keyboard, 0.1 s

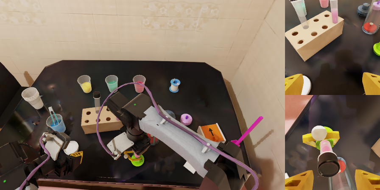R -31 621 287, -8 99 6, -64 -10 76, 46. L -249 614 266, 48 50 72, 83 1 -56, 68. Camera 788, 0 77 64, 100 0 0

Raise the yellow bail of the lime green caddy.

R> d1 r1 s1 e1 l1
